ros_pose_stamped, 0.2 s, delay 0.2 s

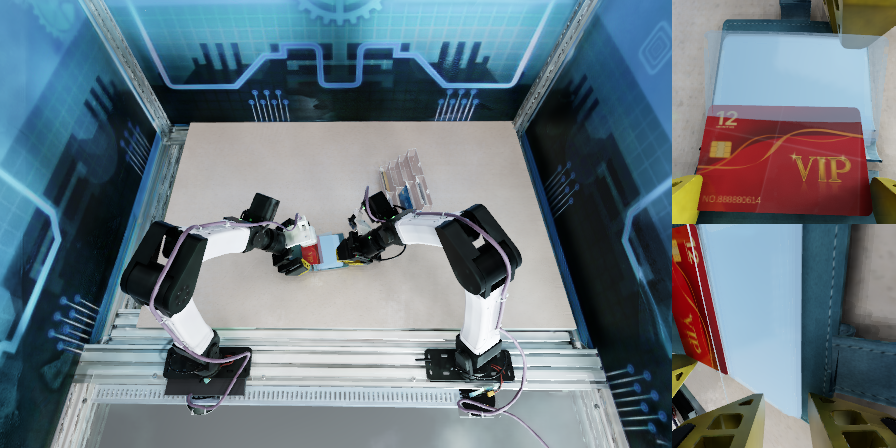R 264 -11 20, -10 68 -72, 11 -72 -69, 22. L 286 96 28, 14 -62 -78, -98 -20 -2, 84. Camera -159 -6 953, 50 1 -87, 1 -100 -1
right_pose: {position: {x: 0.2644, y: -0.0114, z: 0.0200}, orientation: {x: -0.926, y: -0.070, z: 0.027, w: 0.370}}
right_gripper: {position: 0.0220}
left_pose: {position: {x: 0.2864, y: 0.0959, z: 0.0283}, orientation: {x: 0.728, y: -0.599, z: 0.264, w: 0.207}}
left_gripper: {position: 0.0843}

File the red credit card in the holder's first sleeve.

right_pose: {position: {x: 0.2623, y: -0.0136, z: 0.0185}, orientation: {x: -0.930, y: -0.066, z: 0.033, w: 0.361}}
left_pose: {position: {x: 0.2815, y: 0.0979, z: 0.0185}, orientation: {x: 0.732, y: -0.599, z: 0.250, w: 0.207}}
left_gripper: {position: 0.0735}
